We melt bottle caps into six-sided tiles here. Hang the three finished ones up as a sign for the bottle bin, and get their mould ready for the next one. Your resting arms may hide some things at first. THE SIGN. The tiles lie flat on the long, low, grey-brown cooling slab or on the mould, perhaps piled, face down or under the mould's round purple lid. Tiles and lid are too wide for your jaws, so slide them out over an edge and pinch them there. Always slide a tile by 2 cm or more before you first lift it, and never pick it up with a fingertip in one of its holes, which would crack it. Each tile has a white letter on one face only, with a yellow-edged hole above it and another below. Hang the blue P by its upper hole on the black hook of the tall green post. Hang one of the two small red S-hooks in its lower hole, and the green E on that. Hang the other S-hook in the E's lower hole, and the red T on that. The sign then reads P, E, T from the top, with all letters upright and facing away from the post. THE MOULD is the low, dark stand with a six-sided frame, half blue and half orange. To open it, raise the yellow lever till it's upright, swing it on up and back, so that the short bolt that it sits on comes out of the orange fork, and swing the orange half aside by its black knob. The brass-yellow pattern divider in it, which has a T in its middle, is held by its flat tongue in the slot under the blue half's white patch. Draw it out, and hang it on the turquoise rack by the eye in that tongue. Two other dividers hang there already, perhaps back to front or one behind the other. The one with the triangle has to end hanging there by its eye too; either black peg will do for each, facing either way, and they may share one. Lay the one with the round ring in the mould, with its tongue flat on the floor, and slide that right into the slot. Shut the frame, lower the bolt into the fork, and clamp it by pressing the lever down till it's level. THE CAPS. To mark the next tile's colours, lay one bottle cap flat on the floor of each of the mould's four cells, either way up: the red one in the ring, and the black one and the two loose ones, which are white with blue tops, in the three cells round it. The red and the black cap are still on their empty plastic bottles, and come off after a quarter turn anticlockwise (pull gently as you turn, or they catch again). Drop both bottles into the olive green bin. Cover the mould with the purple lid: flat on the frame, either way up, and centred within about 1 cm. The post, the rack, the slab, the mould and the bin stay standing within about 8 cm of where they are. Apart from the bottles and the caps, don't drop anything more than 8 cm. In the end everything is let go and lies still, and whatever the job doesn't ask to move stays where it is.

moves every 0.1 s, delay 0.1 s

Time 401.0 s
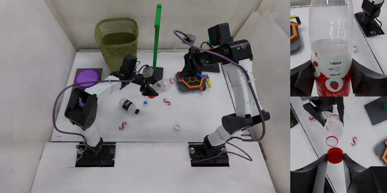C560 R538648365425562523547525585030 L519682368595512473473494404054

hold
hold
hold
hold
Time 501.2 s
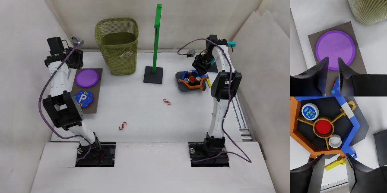C560 R588713416472595512548503587039 L405681414518564575595510470015

R500502499 L471534501483497506492
R500502499 L474530501485498505495
R499502499 L474532500484497505495
R500502499 L473532500483497505500
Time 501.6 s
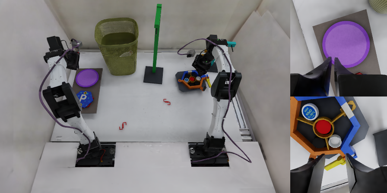C560 R588713416472595512548503587039 L395692416511576564595510472001

R500502500 L479523499486498504500
R500502500 L478527498485498504500
R500502500 L477529496484498504500
L475529499484498504500
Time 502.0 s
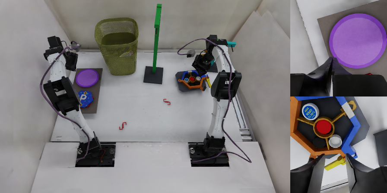C560 R588714416472595511548504587039 L388700419505583555596512474000

L475532498484498504500
L478532494483498504500
L481528493485498503500
L486519493488499503500
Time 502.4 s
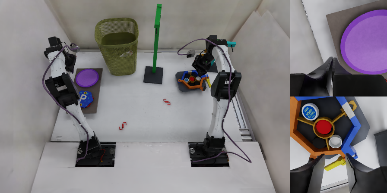C560 R588714416472595511548504587039 L380709421499590545596513475000

L492518492491499501500
L497516491493500500500
L500516493495500500500
L501517494496501499500
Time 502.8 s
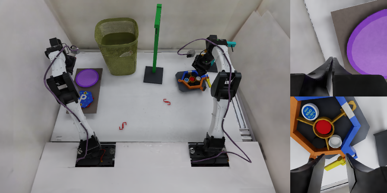C560 R588714416472595511548504587039 L378712421497591540596514476000

L502518494496501499500
L502517495496501499500
L502516496497501499500
L502516496
